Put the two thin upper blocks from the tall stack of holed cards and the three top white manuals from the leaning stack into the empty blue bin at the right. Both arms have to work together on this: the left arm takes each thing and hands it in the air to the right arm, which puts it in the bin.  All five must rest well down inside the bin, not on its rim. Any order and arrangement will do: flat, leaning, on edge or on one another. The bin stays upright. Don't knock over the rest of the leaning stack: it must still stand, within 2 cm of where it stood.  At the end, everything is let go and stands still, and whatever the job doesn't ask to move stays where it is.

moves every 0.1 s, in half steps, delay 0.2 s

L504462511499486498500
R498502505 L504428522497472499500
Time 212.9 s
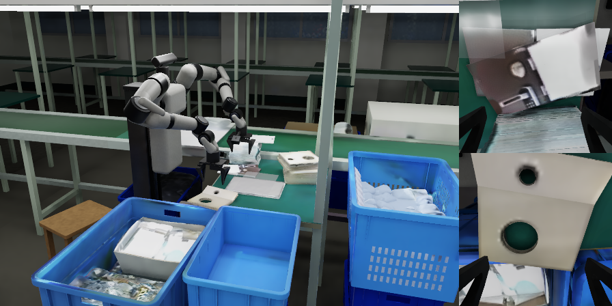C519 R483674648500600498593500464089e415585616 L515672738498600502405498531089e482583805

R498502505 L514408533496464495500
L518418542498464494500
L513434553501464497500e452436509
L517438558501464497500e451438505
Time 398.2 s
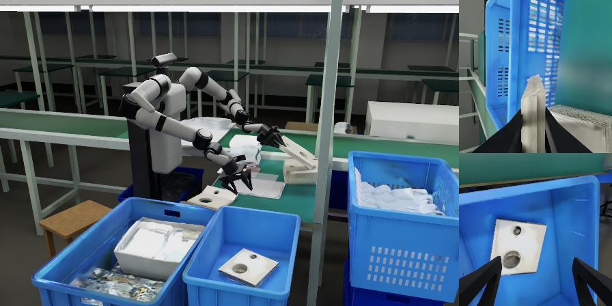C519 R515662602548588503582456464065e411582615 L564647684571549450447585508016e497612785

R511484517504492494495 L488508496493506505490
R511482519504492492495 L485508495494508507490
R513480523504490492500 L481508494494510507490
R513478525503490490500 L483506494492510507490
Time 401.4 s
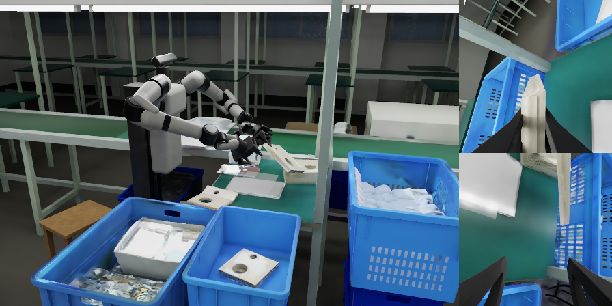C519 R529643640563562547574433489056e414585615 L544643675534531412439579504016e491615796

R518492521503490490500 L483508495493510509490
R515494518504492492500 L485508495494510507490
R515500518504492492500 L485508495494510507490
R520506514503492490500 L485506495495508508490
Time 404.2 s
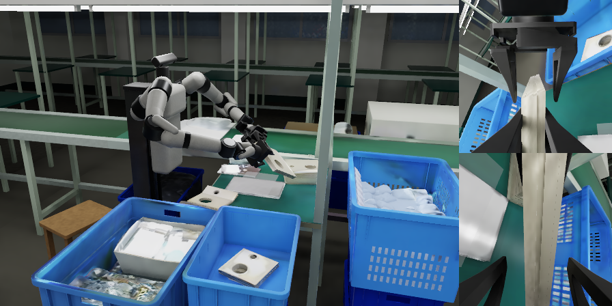C519 R544650658561550562566425496056e430603617 L535641670518523404435575506016e491618795

R505500490497502499460 L492498495
R505500492499502498460 L492498495
R505498492499500498478 L492498495
R504500492497500499484 L493498494
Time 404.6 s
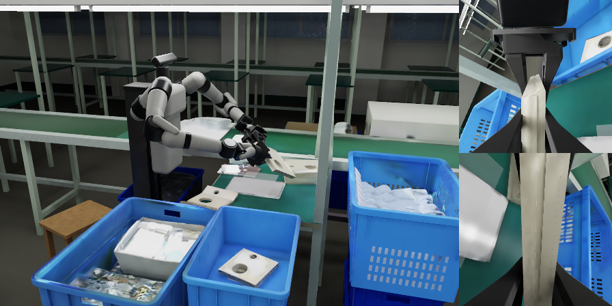C519 R544650658561550562566425496017e431603617 L534641669518523404435575506016e491618795

R503500490497500499484 L492498495
R502500493497500499484 L492498496
R502500495 L494498496
R502500495 L494498496
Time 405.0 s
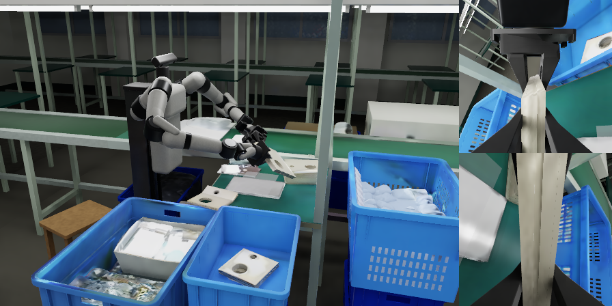C519 R545650658561549562565424496016e431604617 L535641669518523404434575505016e491618794

R500500496 L494498496
R500502494 L495498498
R500502496 L495498498
L495498498
L495498498
L495498498
R500500496 L495498498498502501521
L495498498498502501521
L495500498500500500519
L509514507504496500500
R503494501 L512512509
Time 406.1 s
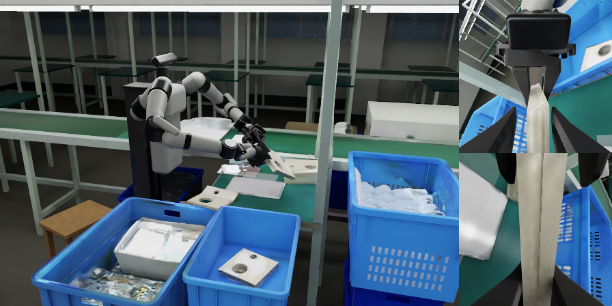C519 R544651658561550561566425496016e431604617 L532639667515520403434575505035e491618794

R503494501 L508508505
R502494499 L506510504
R504498488 L503504514502498499510
R504500477500502500490 L499500522502498499510
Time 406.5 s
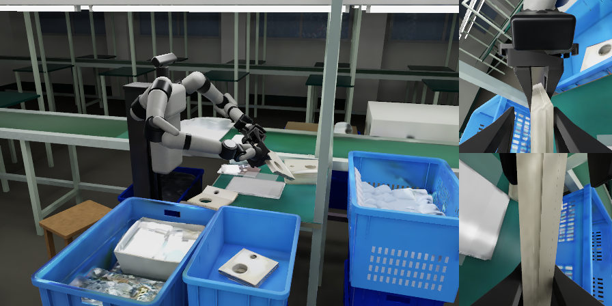C519 R544651657561551561566425497016e431604617 L533639668516520403434575505036e491618794

R504504471 L496496525500500500506
R500506477 L493490522
R502508476 L496488523
R501508478501500502490 L496488525
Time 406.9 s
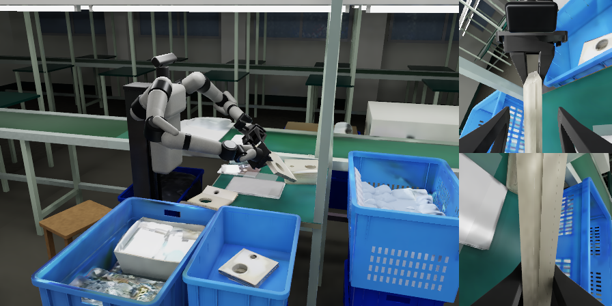C519 R545651651562551560566425496016e431604617 L533640672516522404434575506045e490615797

R501506487 L496490518
R496502484501502502490 L497488514
R493502481499506503490 L495484510
R489502476497508503490 L495478510
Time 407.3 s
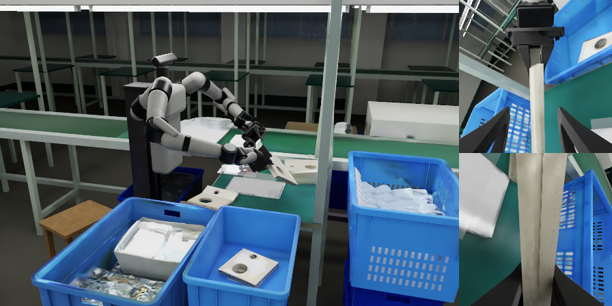C519 R546652647562552559567425496016e431604617 L532638676516523404434575506045e488612800

R488502473497508503490 L498478511e499468509
R490498478499508503490 L495478510e499466509
R492498477497508503490 L497476510
R490498478497508503490 L498480511
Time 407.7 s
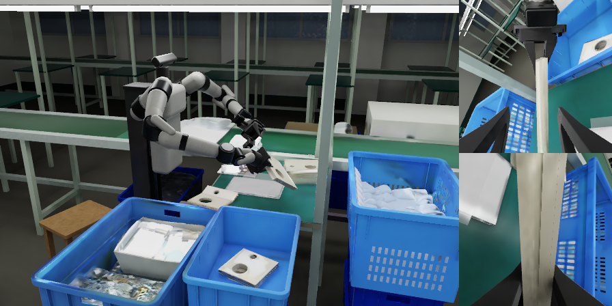C519 R544653641564555554568427495016e429602616 L532635678516522404434575506045e488609802

R490498478497508503490 L493472509
R488496479497508503490 L495468508
R488498479497510503490 L496464506
R488498479497510503490 L494466507e498458505
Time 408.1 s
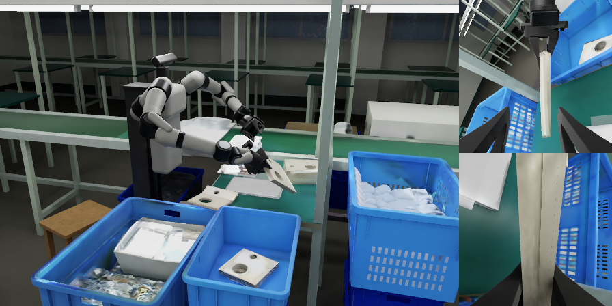C519 R542653634565559547570429493016e426599615 L531632680516522404434574506045e487603804

R490498478497508503490 L495464508e495454504
R490498478497508503490 L496462508
R488498479498510505490 L499466509
R488498479498510505490 L497476503
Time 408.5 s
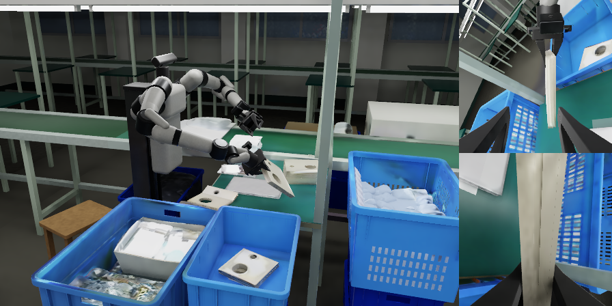C519 R540653629567562541571430491016e423596615 L530626682516522404434575506045e486597805

R487498477497508503490 L498490501
R487502477497508503490 L499496498
R487500477497510503490 L499496498e500482496
R488498479497510503490 L499494498e502480493
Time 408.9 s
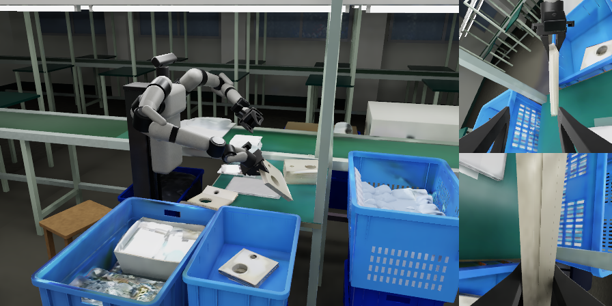C519 R538653623567566534572432489016e421593614 L530624682516522404434575506045e486593805

R488498479495508504490 L502492499
R489498476495508504490 L501494497
R487500477495510504490
R486502480498510505490
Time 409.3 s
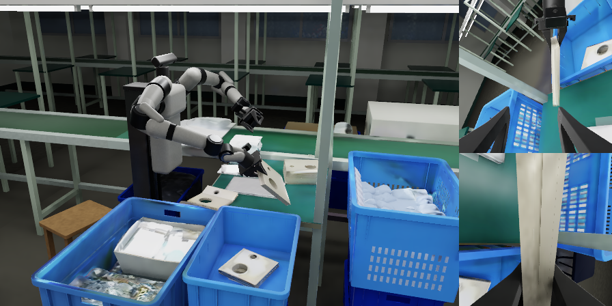C519 R536653617568568527573433486016e419591614 L530623683517522404434575506045e486592805

R488500479498508505490
R487502477498508505490 Le500482496
R487502475495510504490 Le500482496
R485504476496510506490 L502494499
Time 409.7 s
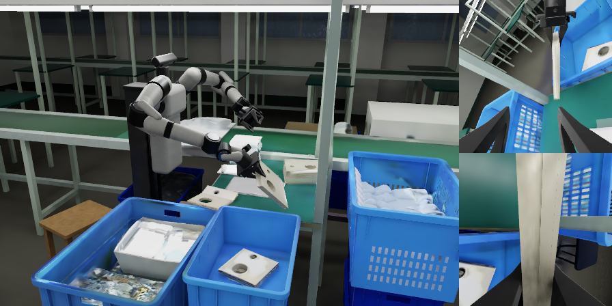C519 R534652612568571521574434484016e418589614 L530623682516521404434575505045e486591805

R487502477496508506490 L500494500
R488502479496508506490
R487500477495510504490
R485502476495510504490
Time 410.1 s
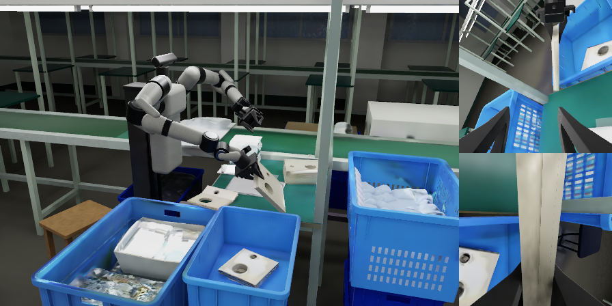C519 R532653607567573514574436481016e416587614 L530623683517522404434575505045e486590804

R485504478496508506490
R487502477496508506490
R487502475496508506490 Le500486496
R486504473496510506490 Le500486496
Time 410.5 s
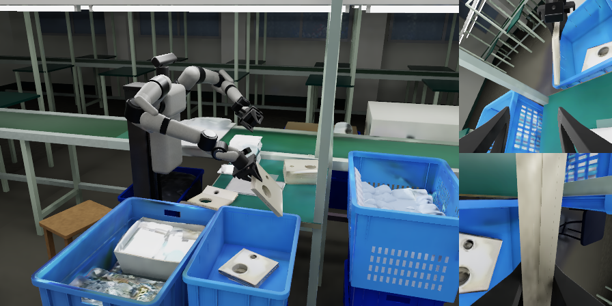C519 R530652600565575506575437478016e415585614 L529622682516521404434575505045e486589804

R483506472496510506490 L501496497
R483504472494510507490 L499496496
R485502469494510507490
R485502471493508505490
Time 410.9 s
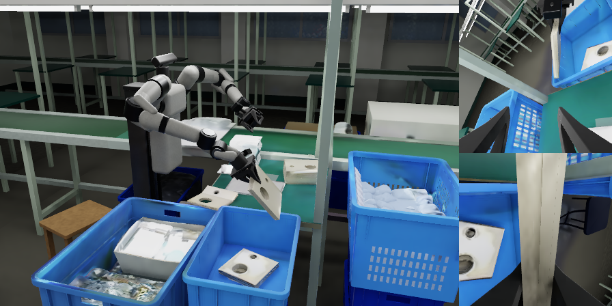C519 R528652596564577501575438476016e414584615 L530623683517522404434575505045e486588804

R485502471493508505490
R483504470494510507490
R485504469494510507490
R485504469493510505490
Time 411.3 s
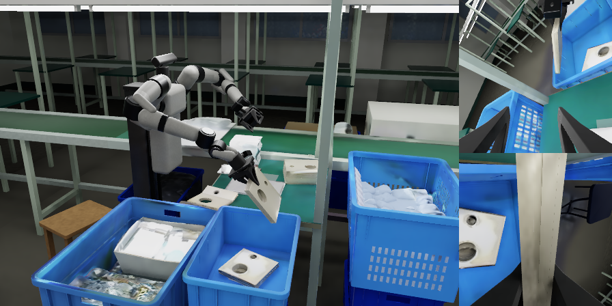C519 R525652590561579493575440473016e414583615 L529622682516521404434575505045e486588804

R483506466493510505490
R483508466494510507490 Le500488496
R483508466494510507490 Le500488496
R486506467494510507490 L502494499
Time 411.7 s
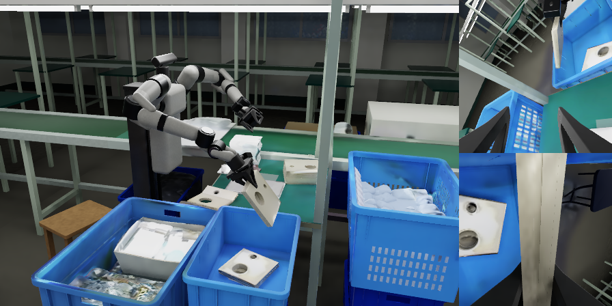C519 R523652584558580486575441470016e413583615 L529623683517522404434575506045e486587803

R486506469494510507490 L502494499
R490506478495506504490
R495514487497504503490
R498524488
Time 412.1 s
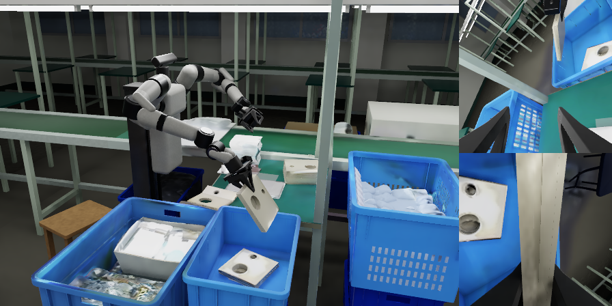C519 R521653578555581480575442468016e414583615 L529623683516521404434575505045e486586803

R498534484497504503490
R498534482497506503490
R501522491
R504520494
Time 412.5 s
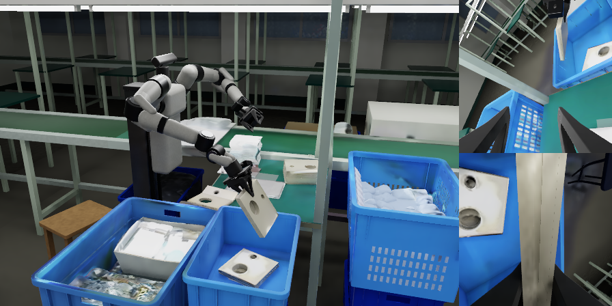C519 R520658575552582477575443466016e415585615 L530622683517521404434575505045e486586803

R507522491
R508532493
R508536497
R508534499
